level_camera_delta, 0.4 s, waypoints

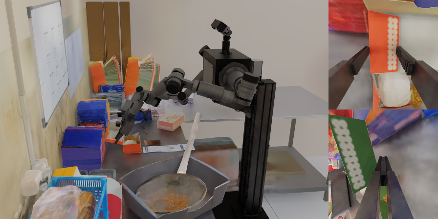R -278 819 1887, -39 61 -69, -1 74 67, 0. L -267 806 1716, -52 85 8, -6 -13 99, 46. Camera 885, 0 34 94, 100 0 0

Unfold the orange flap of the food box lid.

R500500500499500500500 L503496496519507505497
